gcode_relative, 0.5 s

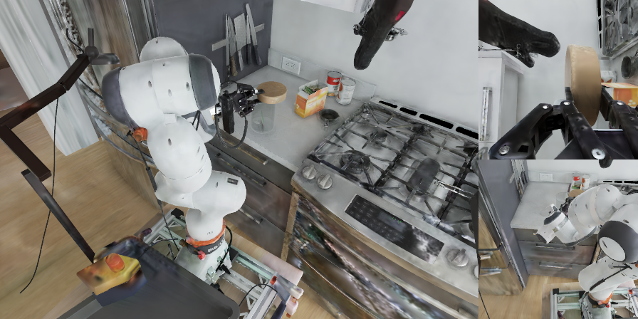R 468 88 258, 83 -55 4, 4 -2 -100, 32. Camera -374 -389 845, 60 41 -69, 56 -83 0

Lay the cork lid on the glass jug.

G91 G1 X41.1 Y61.9 Z0.1 A-0.1 B0.3 C3.9 S0.0
